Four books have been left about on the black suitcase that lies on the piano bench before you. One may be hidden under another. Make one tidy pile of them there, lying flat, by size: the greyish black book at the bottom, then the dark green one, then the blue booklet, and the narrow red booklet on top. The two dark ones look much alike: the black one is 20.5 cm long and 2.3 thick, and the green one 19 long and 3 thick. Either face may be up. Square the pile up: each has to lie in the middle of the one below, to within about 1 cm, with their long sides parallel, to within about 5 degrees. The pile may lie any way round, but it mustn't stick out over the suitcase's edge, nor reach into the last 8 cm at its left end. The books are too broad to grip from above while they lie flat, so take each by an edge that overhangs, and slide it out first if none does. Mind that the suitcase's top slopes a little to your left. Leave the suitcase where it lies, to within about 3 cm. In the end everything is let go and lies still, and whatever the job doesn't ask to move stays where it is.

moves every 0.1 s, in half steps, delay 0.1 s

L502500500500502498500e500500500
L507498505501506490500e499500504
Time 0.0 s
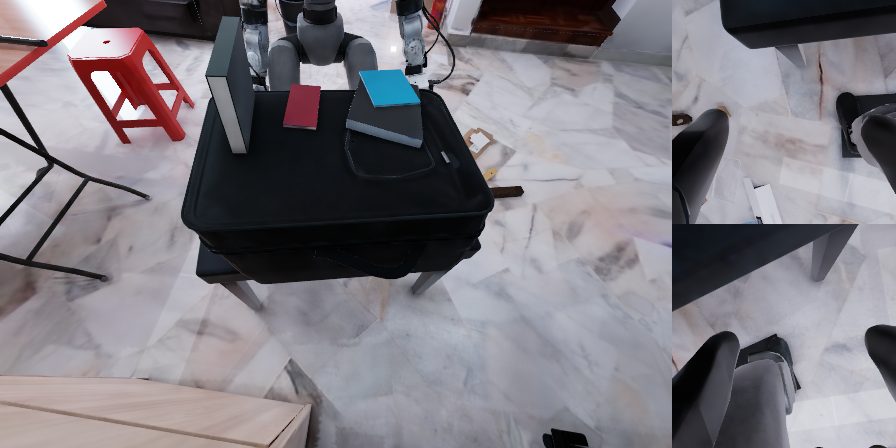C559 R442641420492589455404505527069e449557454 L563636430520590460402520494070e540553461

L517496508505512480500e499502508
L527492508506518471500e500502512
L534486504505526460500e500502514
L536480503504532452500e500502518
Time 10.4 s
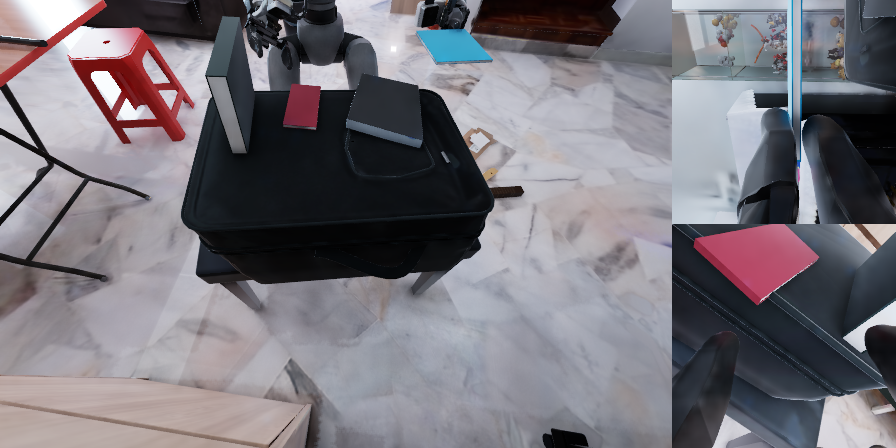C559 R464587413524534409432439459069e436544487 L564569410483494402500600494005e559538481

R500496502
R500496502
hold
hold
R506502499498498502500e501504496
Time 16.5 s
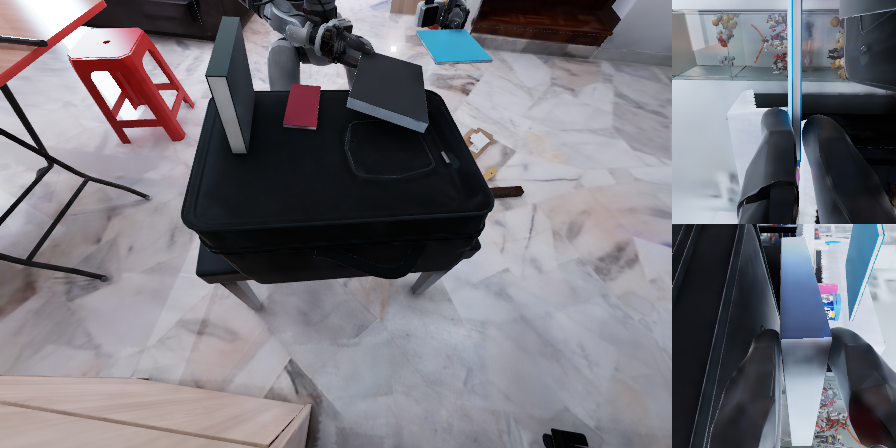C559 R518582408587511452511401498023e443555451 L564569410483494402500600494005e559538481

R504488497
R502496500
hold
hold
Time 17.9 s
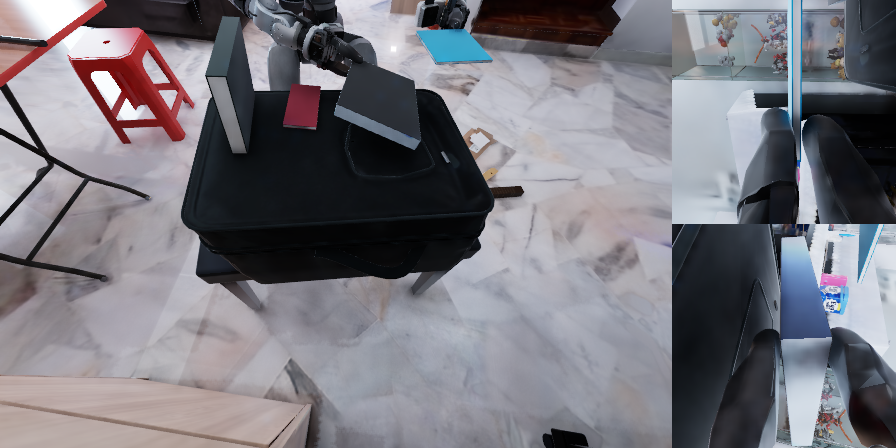C559 R511580394585519451523403502023e440552443 L564569410483494402500600494005e559538481

R493502489
R495500493
R497498496
hold
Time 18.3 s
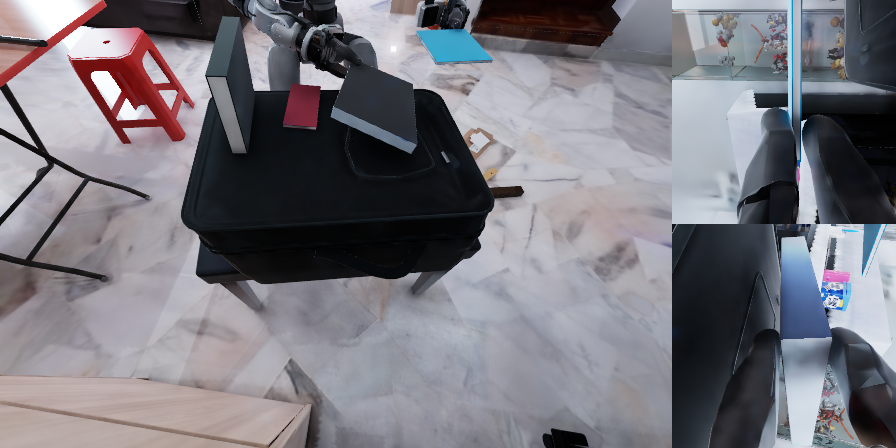C559 R510580392584520449524403501023e440552442 L564569410483494402500600494005e559538481

hold
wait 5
R500512500508502513490
R500522498517504526490
R500524498513504522490
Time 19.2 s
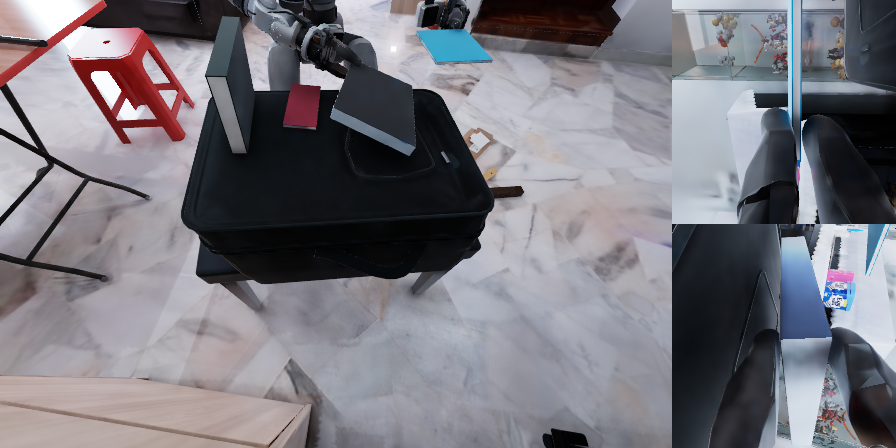C559 R510582392582528450530405497023e440552442 L564569410483494402500600494005e559538481

R498520498507502511490
R500512498500502502517
R500510500500500502517
R497516504503500504510
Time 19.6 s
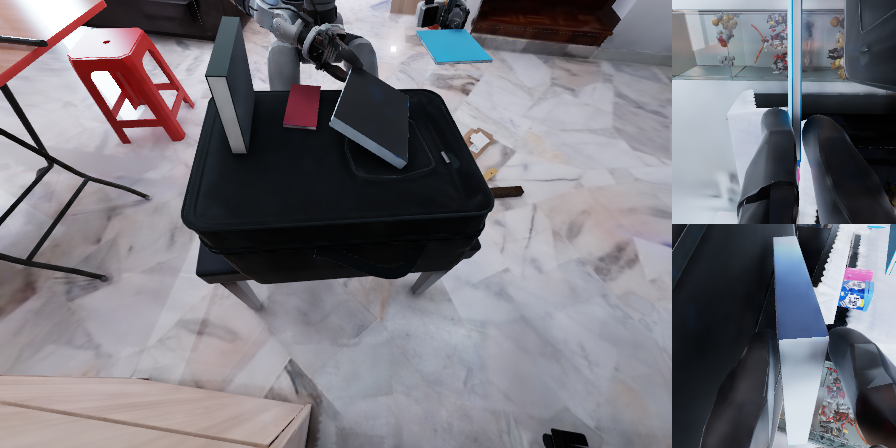C559 R511581391581528449531405497038e441552442 L564569410483494402500600494005e559538481

R491524505505500509500
R491524507505500509500
R491524507505500509500
R493520507505500507500
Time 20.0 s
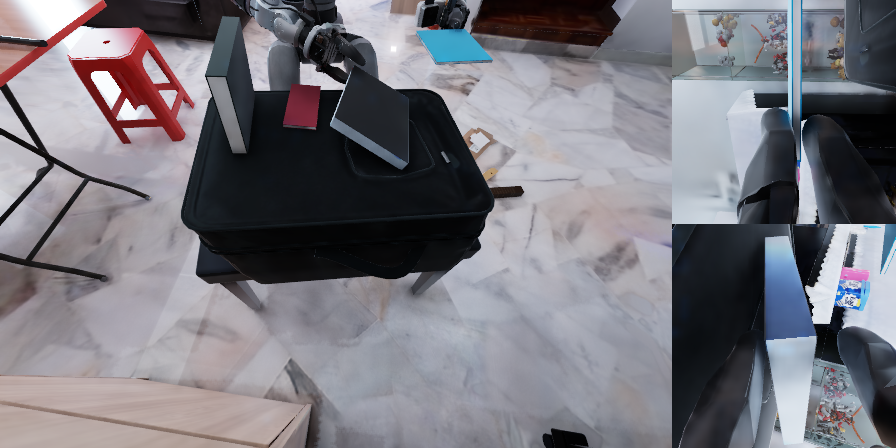C559 R511582391581529449532405497039e441552441 L564569410483494402500600494005e559538481

R493530507506500515500
R495536505509500521500
R497532506508500519500
R496530501507502521500
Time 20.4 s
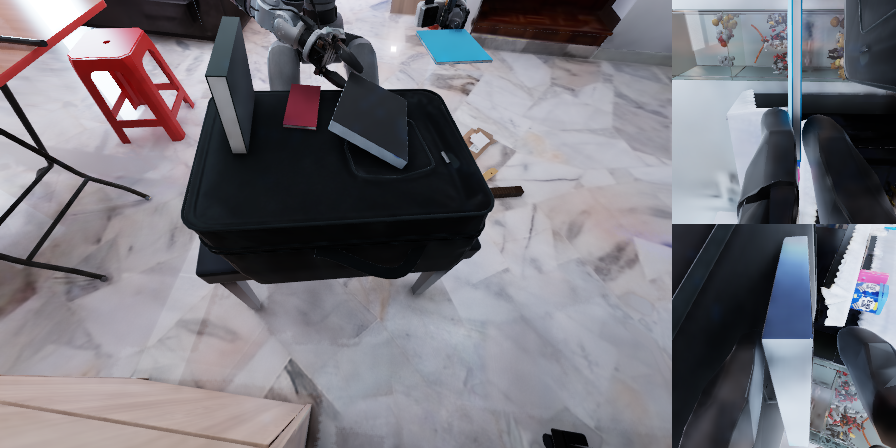C559 R510586392578538450541409493039e441552441 L564569410483494402500600494005e559538481

R496532501507502523500
R498528502506500519500
R485516504503500510500
R475508507
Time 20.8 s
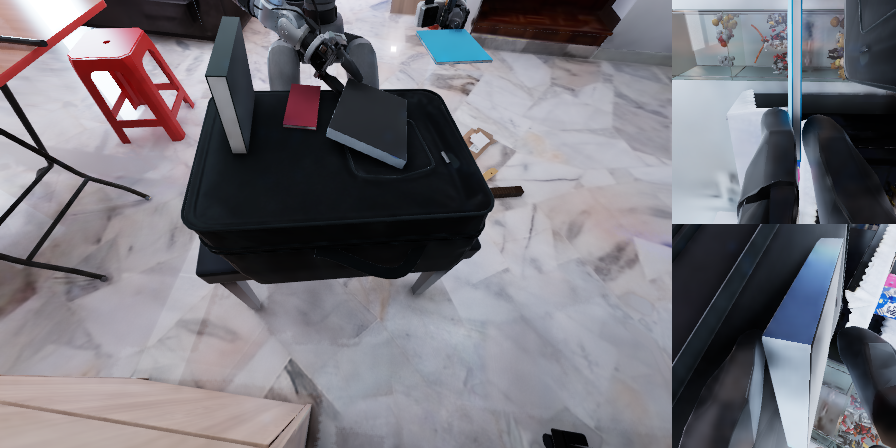C559 R508591392573548451550414490039e441552441 L564569410483494402500600494005e559538481

R477500509
R477498509
R477496509
R475500509
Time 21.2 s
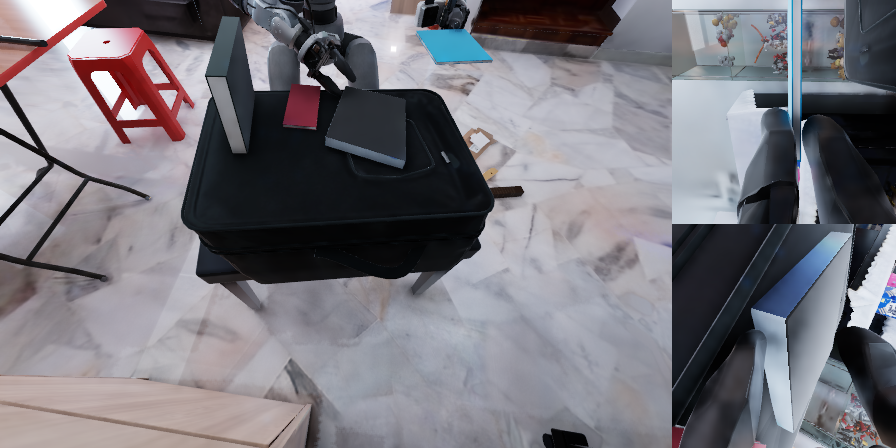C559 R505589393573546450549413491039e438551442 L564569410483494402500600494005e559538481

R479496509503500506519
R487484508505498511519
R489478507504498515510
R489476509504498515500
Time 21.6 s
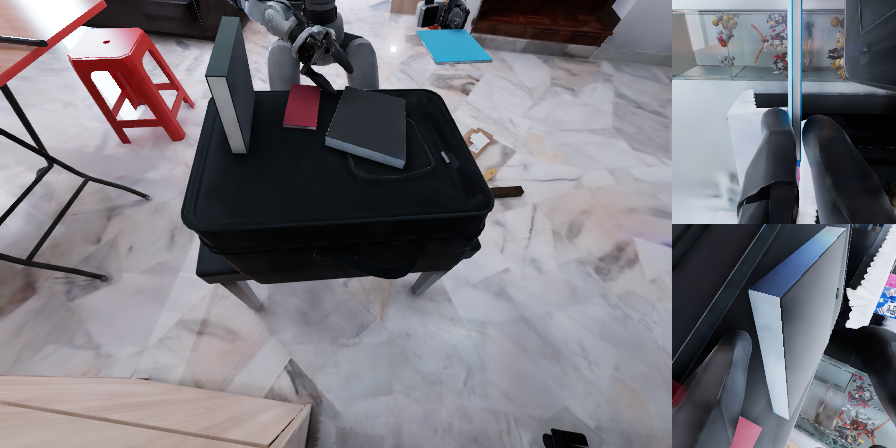C559 R503587394572550452553415492057e435550442 L564569410483494402500600494005e559538481

R489474507504500515500
R489472505504500515500
R490472503502500514500
R488478500502500512500
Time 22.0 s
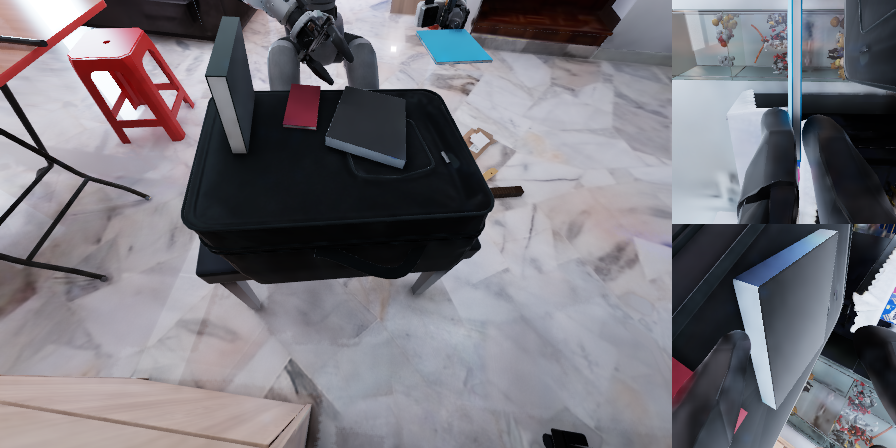C559 R502581394569555453559420492057e434549441 L564569410483494402500600494005e559538481

R490490501503500508500
R492502501
R492508501
R492508501
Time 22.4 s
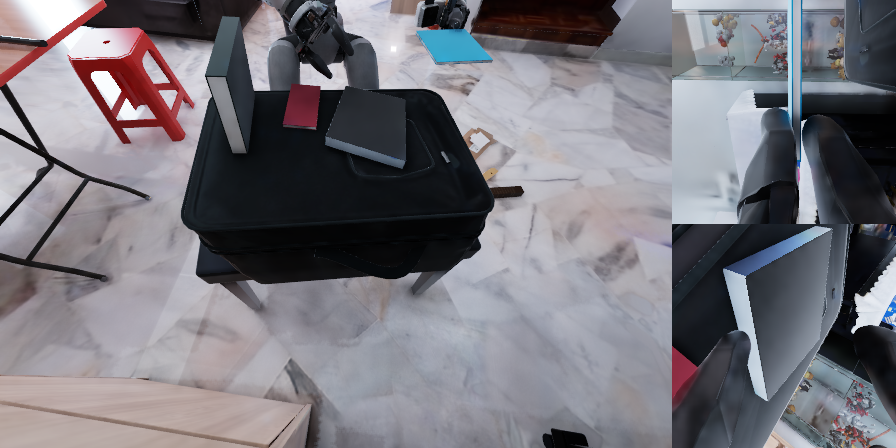C559 R502579394568557454561421492057e433548441 L564569410483494402500600494005e559538481

R492508501
R492508501
R494506501
R496504499
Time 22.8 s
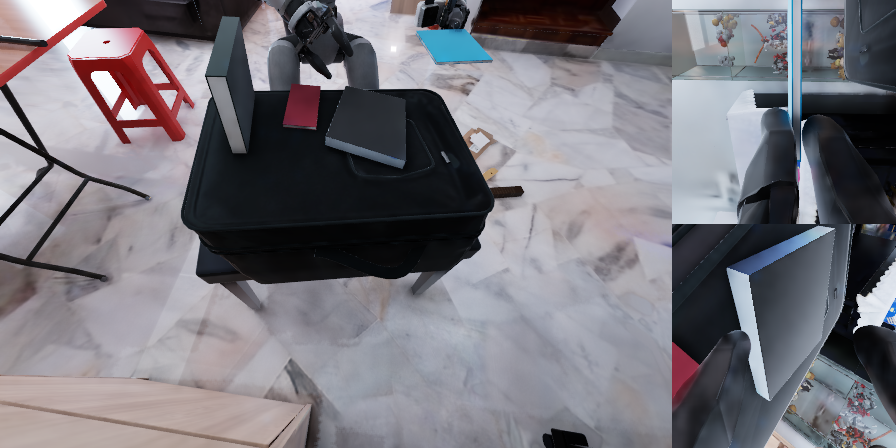C559 R501579394567558454561422492057e433548441 L564569410483494402500600494005e559538481

R496504501
R498504502
hold
hold
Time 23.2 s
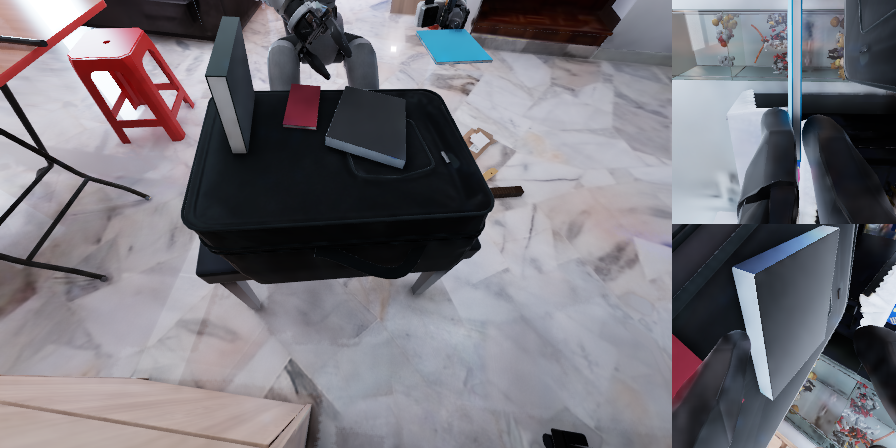C559 R501579394567558454562422491057e433548441 L564569410483494402500600494005e559538481

hold
R496488499499500504500
R492478499501498508500
R494466497501498510500
R494462497501496510500
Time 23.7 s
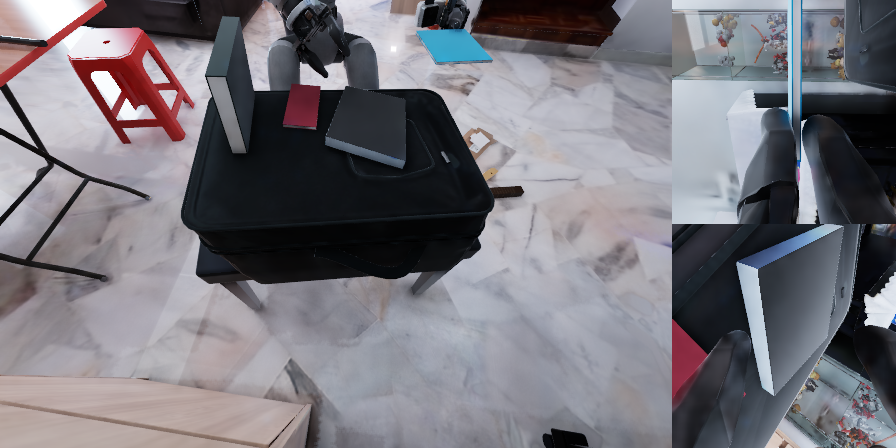C559 R499577394564562454566425491057e432547440 L564569410483494402500600494005e559538481

R494462499498496512500
R490464499498496512500
R492464497498496512500
R494474497501498508500
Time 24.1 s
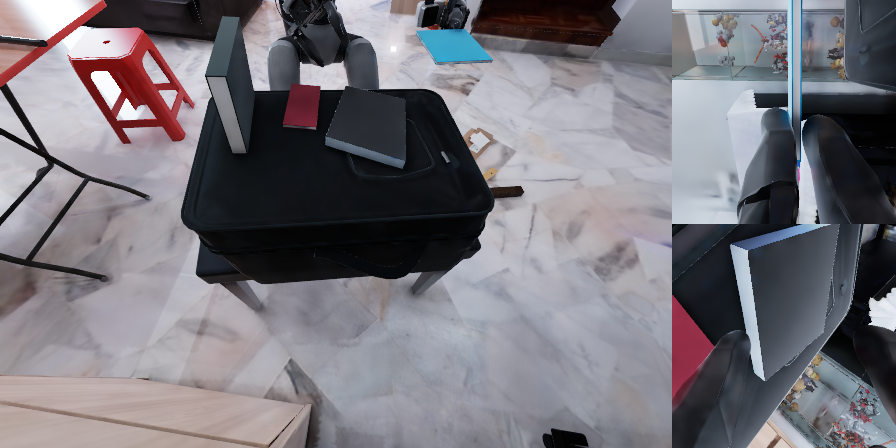C559 R498571394560567456572431493057e431544436 L564569410483494402500600494005e559538481

R493474495501498508500
R487474494501498510500
R485468490498496512500
R485468492498496512500
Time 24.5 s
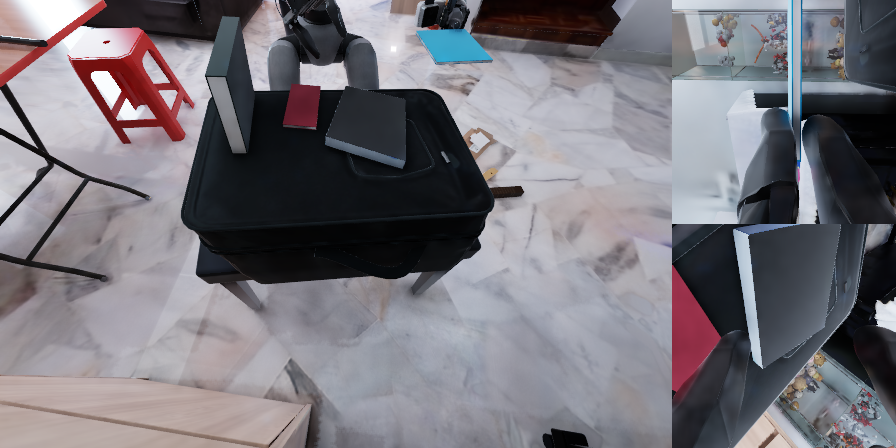C559 R495567393556571457576436493057e431541433 L564569410483494402500600494005e559538481

R485468492498498512500
R485468492500498512500
R487472492501498510500
R483474490500498512500
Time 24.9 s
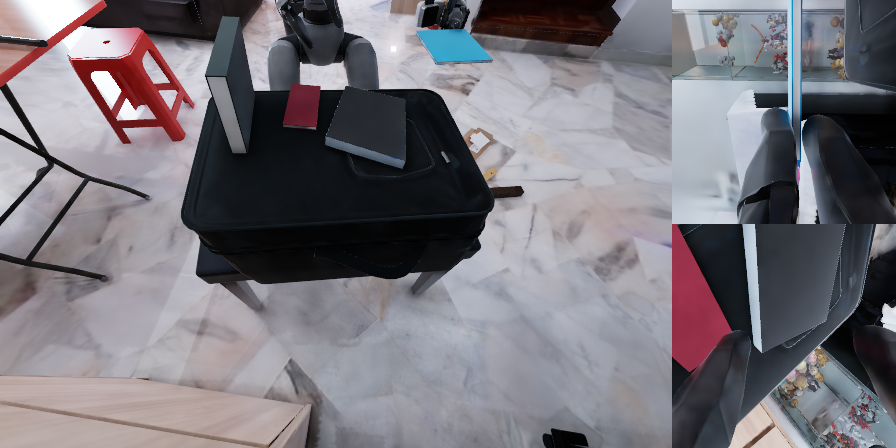C559 R493563392552575458581441494057e430538430 L564569410483494402500600494005e559538481

R479476487498498512500
R478472483498498514500
R476474483500498514500
R476474483500498514500
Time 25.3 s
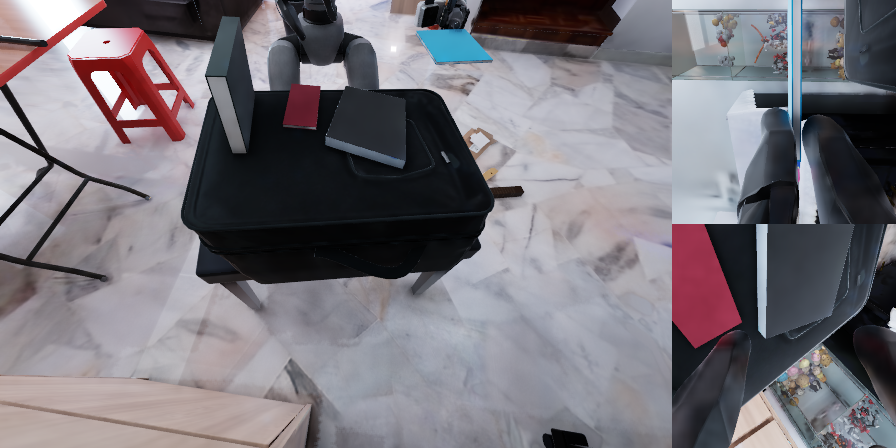C559 R490559390546579459585448496057e430534427 L564569410483494402500600494005e559538481

R476476485500498514500
R481480487501500510500
R480482485501500510500
R476482481499500510500e490460487
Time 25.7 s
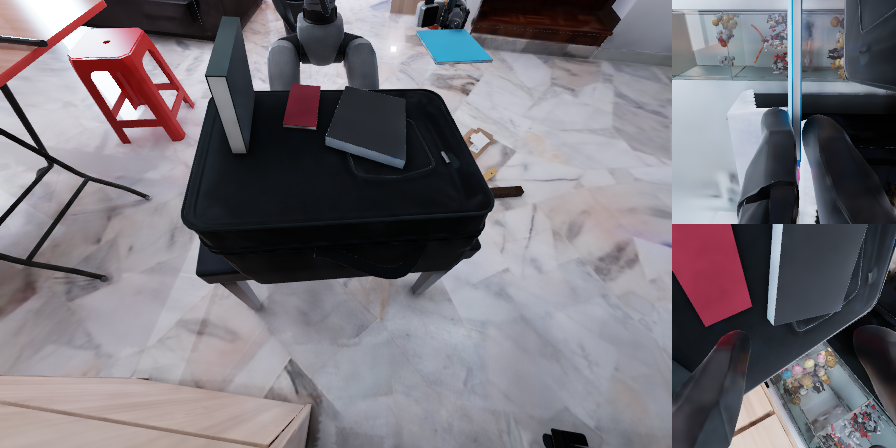C559 R486555388540583461590455498057e429529424 L564569410483494402500600494005e559538481

R473478478498498512500e488454486
R472482480500498514500
R476484483502498512500
R472482480500500514500
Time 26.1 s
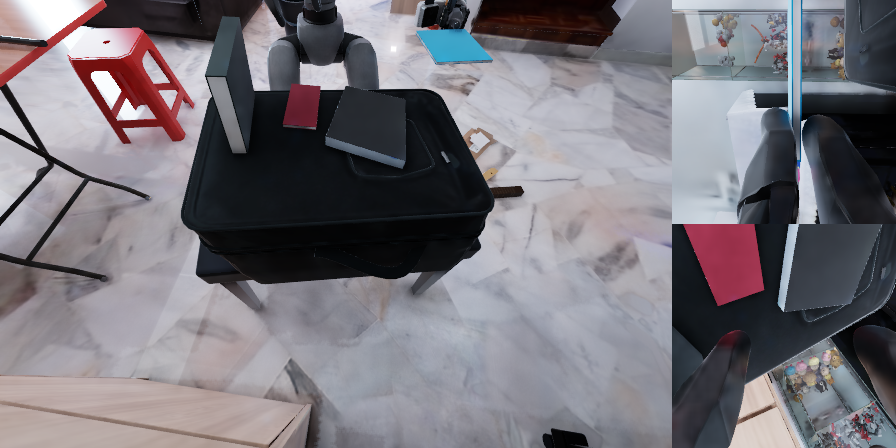C559 R482553386535585461593462500057e428524422 L564569410483494402500600494005e559538481

R478486485501500510500
R476486483501500510500e493462495
R472486480498500512500e493458495
R470486480500500512500
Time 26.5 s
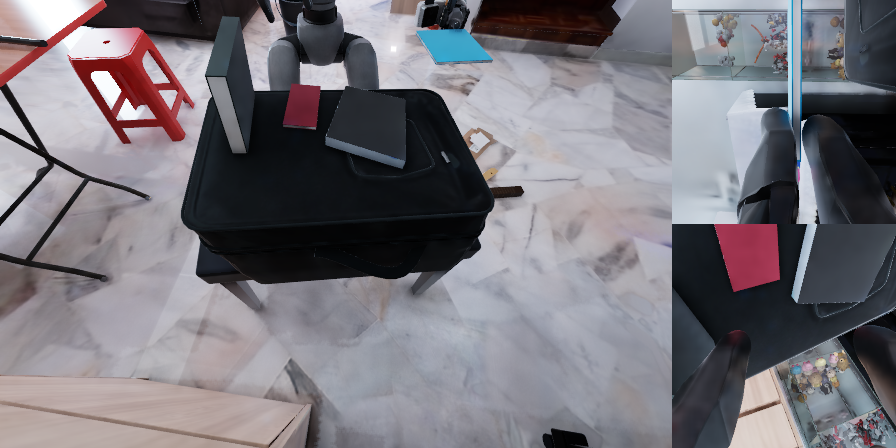C559 R477550383528588461595470501057e427519421 L564569410483494402500600494005e559538481

R472490482500498512500
R469486478500498512500
R467484476498500514500
R474486481499500510500e501468496
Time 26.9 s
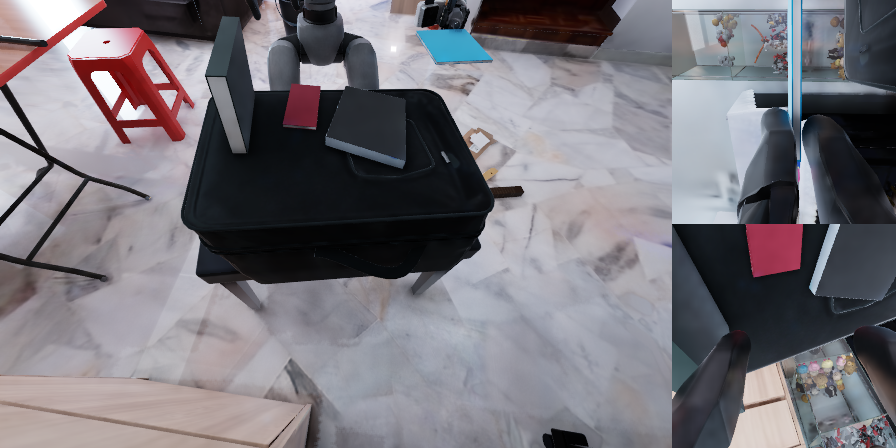C559 R473550381522590463597477503057e427514420 L564569410483494402500600494005e559538481

R474488481499500510500e498466498
R470492480500500512500
R468494480500500512500
R467490477498500512500
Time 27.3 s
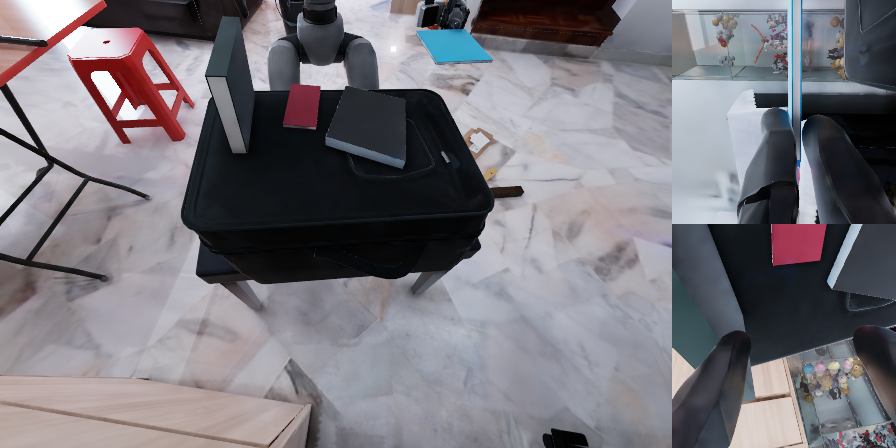C559 R469549379516592463599485505057e427510419 L564569410483494402500600494005e559538481

R467488477498500512500
R467488477498500512500
R471488478498500512500
R480488483497502508500e502476498
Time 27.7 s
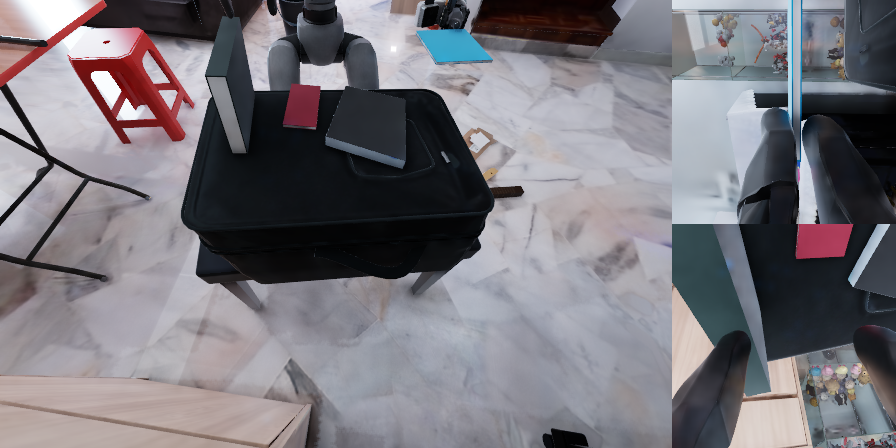C559 R464548376510593465599492507057e428508419 L564569410483494402500600494005e559538481

R482490484497502506500e502476500
R480494485497502506500
R480496485499502506500
R482492486497500508500
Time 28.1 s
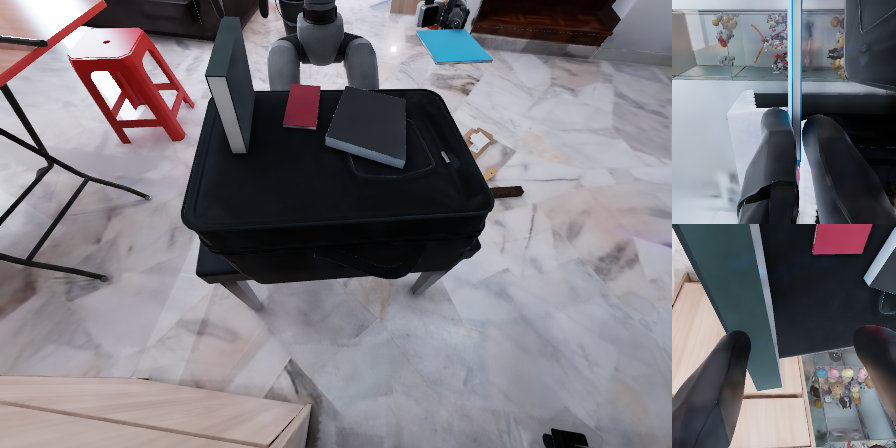C559 R461549375506593465600497507057e429506419 L564569410483494402500600494005e559538481

R484490484495500505500
R484490484495500505500
R486488484496502503500
R488488486496502503500
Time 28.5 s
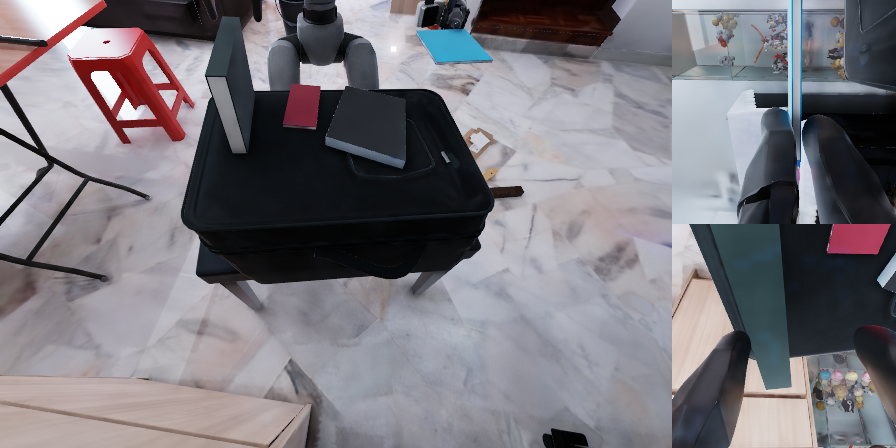C559 R458549373503594465600500508057e429506418 L564569410483494402500600494005e559538481

R488490486496502503500
R490490487
R488488486497502504500
R490488487
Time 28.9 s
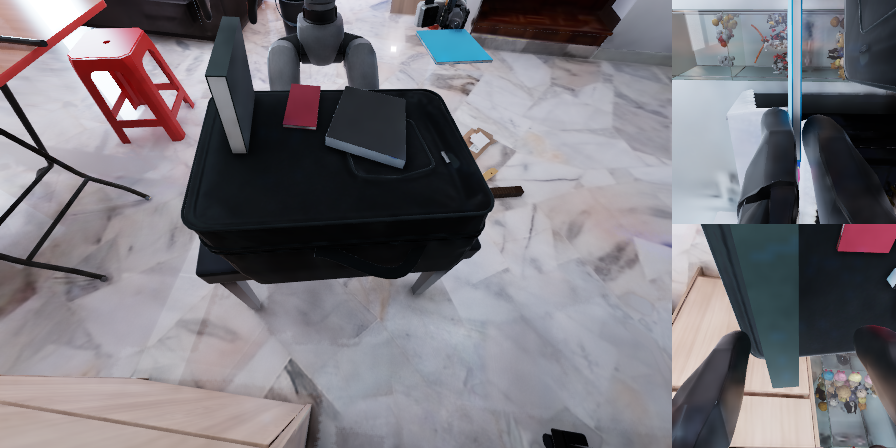C559 R457549373500594465600503508057e430506418 L564569410483494402500600494005e559538481

R488488486497502504500
R488490486496502503500
R488488486496500503500
R489488489496500503500
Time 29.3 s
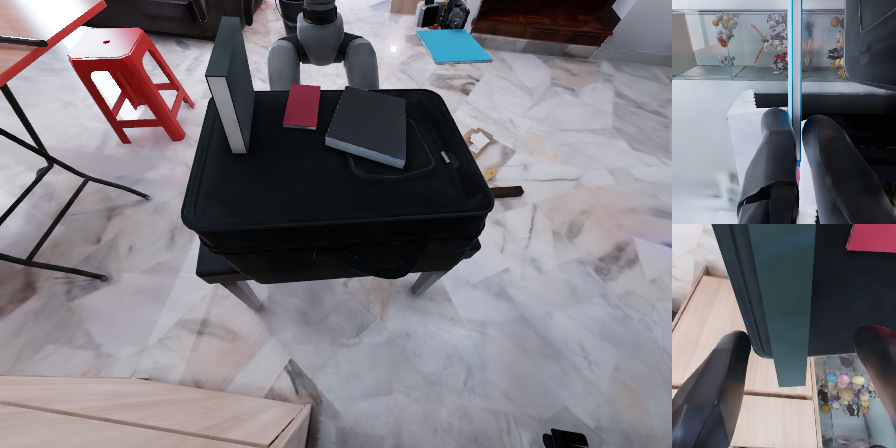C559 R455549372498594465599506509057e430505417 L564569410483494402500600494005e559538481

R489488489
R491490489496502503500
R493488489
R495488489
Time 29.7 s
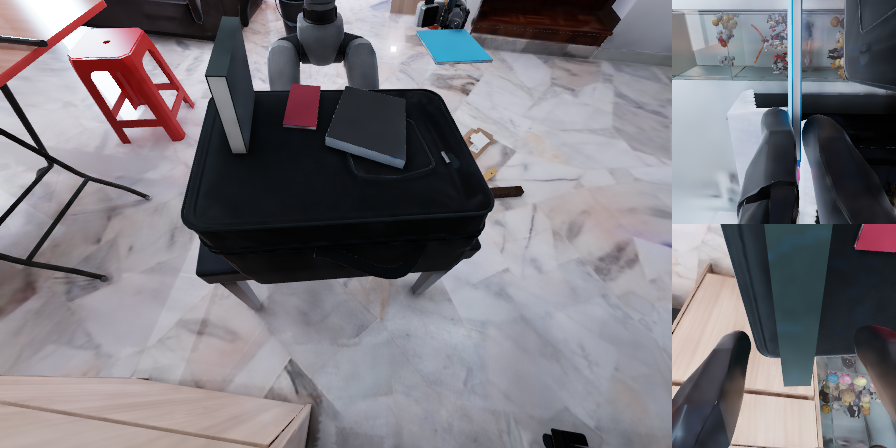C559 R454549371496593465599507510057e430505417 L564569410483494402500600494005e559538481

R497488492
R497488492
R499488492
R497488492
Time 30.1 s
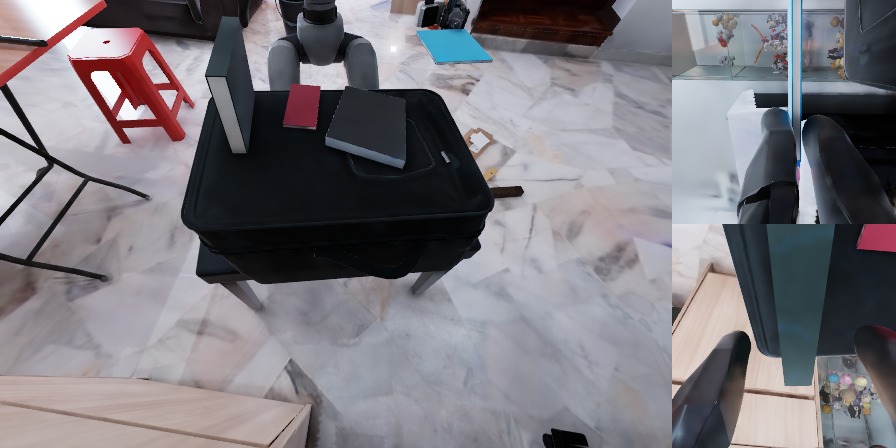C559 R454549371496593464599508510057e431505417 L564569410483494402500600494005e559538481

R497492494
R499494496
R500496498
hold
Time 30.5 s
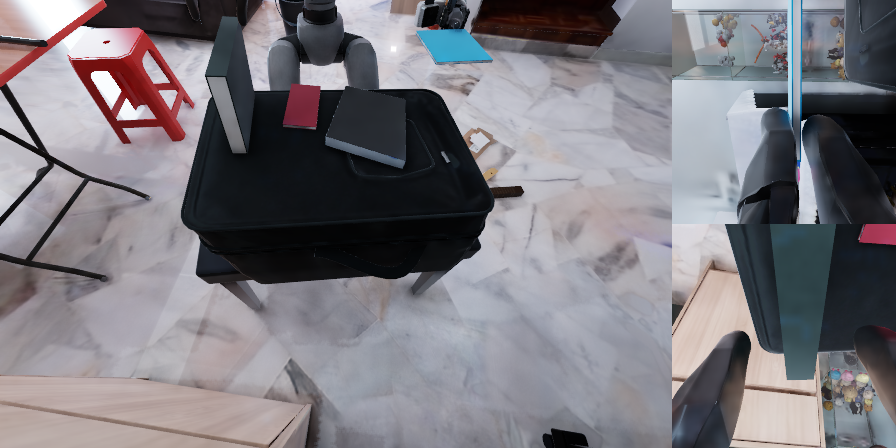C559 R453548370496593463599508509057e431505417 L564569410483494402500600494005e559538481

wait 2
R501510496
R499522494
R497532494
R497536494
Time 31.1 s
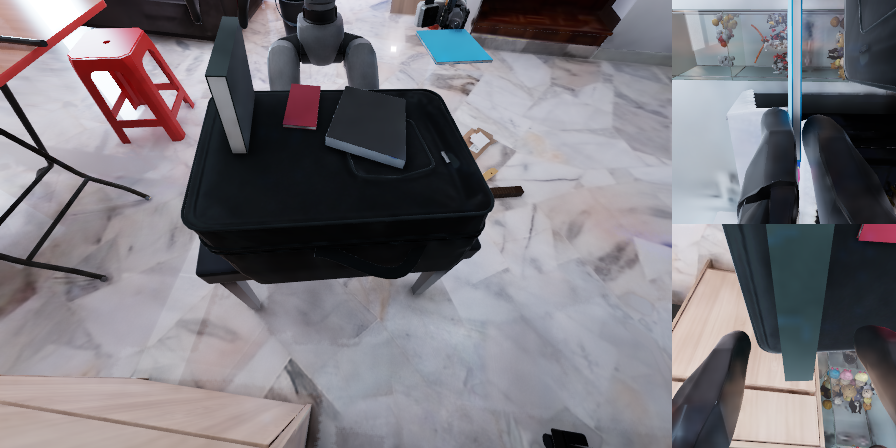C559 R453551369496593463599507509057e431506417 L564569410483494402500600494005e559538481

R499536494500500498500
R499530494
R498530498
R500532500
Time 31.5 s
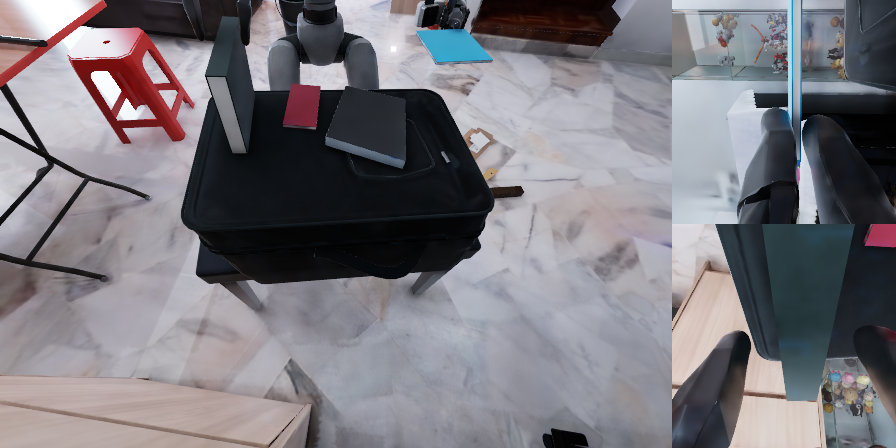C559 R453556369497593463599506508057e431508417 L564569410483494402500600494005e559538481

R500528500
R502516500
R502508500
R502506502502500500460
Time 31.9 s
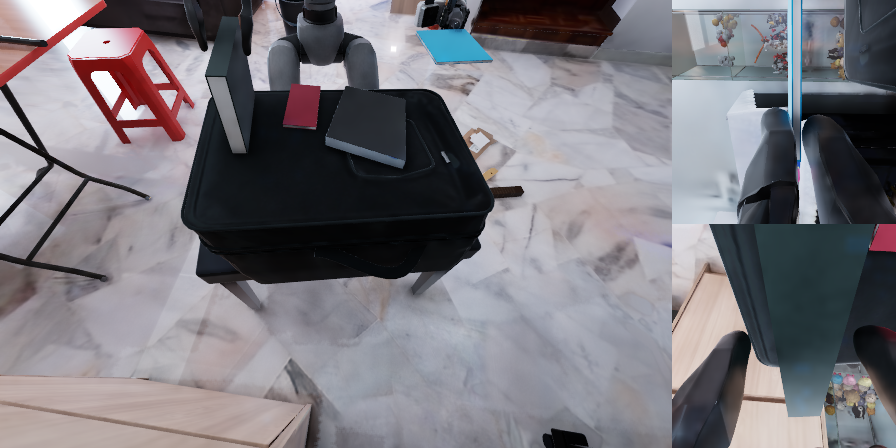C559 R453559368497593463600506508057e431510417 L564569410483494402500600494005e559538481

R502506502502500500460
R500506502502500500474
R500504502502500502489
R500504502502500502489
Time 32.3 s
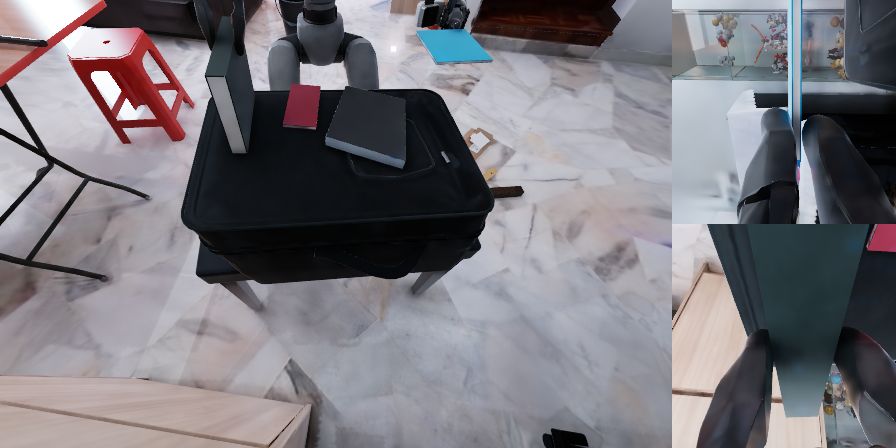C559 R453559368497593463599506508030e431510417 L564569410483494402500600494005e559538481

R500504502502500500489
R500492502500500500490
R500480502
R500470502
